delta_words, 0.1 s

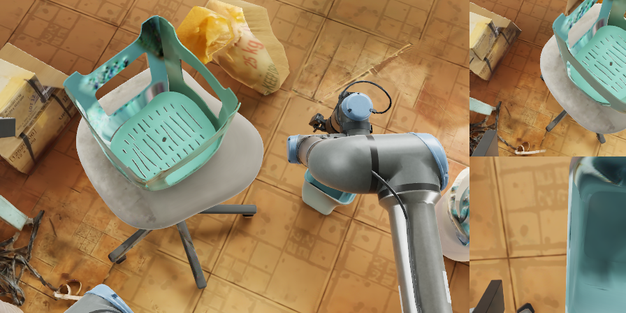R 289 1659 725, -10 98 15, 87 16 -47, 87. L -395 823 384, 2 89 46, 100 1 -6, 88. Camera 2052, 0 93 37, 100 0 0

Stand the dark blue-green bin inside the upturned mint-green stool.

R left 11 down 35 away 13 tipaway 1 cw 5 tipleft 1 open 1
